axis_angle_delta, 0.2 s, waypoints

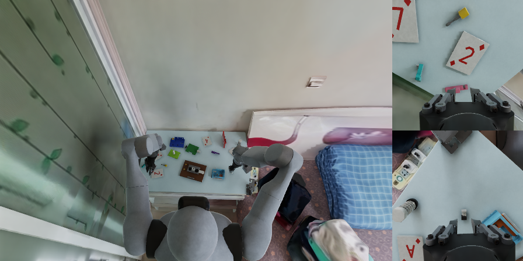R 492 -228 43, 10 9 -99, -64 77 1, 28. L 449 340 60, -30 26 -92, -74 -67 6, 29. Camera -103 -24 1396, 56 3 -83, 3 -100 -2

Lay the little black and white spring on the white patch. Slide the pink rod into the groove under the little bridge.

right position: 0.0 0.1 0.0; rotation: 0.13 -0.73 -0.67 0.5; gripper: 2.8
left position: 0.0 0.6 -0.4; rotation: 0.44 -0.88 -0.18 0.2; gripper: 2.8
